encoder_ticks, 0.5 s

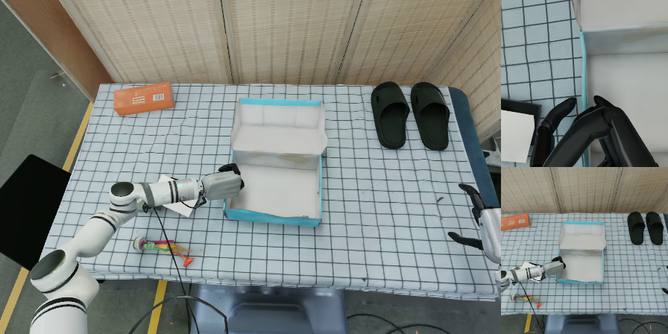R joints 8 -69 -6 -86 -85 103 -9, 325 -423 227, 56 51 -66, 76 0 65, 105, tips -30 65 141, -36 157 141, -34 81 86, -46 80 70, -60 81 56. L joints -40 -102 -60 -42 27 -57 180, 467 123 79, 36 2 -93, -11 -99 -6, 23, tips 27 94 113, 53 115 137, 45 79 82, 56 80 65, 68 77 50. Camera 144 0 879, 40 7 -91, 3 -100 -6
2134,1258,1979,1074,1083,3221,1947,105,-30,65,141,-36,157,141,-34,81,86,-46,80,70,-60,81,56,1597,892,1366,1571,2360,1403,4100,23,27,94,113,53,115,137,45,79,82,56,80,65,68,77,50

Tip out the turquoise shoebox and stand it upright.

2134,1258,1979,1074,1083,3221,1947,105,-30,65,141,-36,157,141,-34,81,86,-46,80,70,-60,81,56,1655,1049,1369,1314,2367,1485,3952,80,33,84,127,52,136,141,45,79,82,56,80,65,68,77,50
